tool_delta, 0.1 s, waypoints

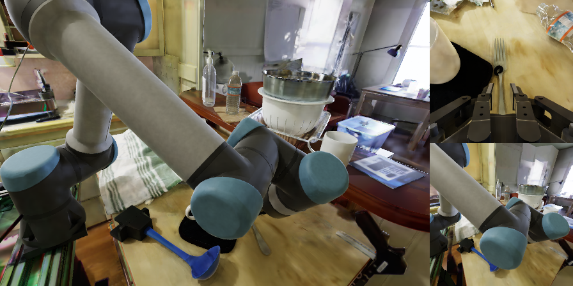R 139 421 426, -14 82 55, 97 0 24, 23. Camera 495, 2 46 89, 100 -5 0

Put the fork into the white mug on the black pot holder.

R498500501500500500500
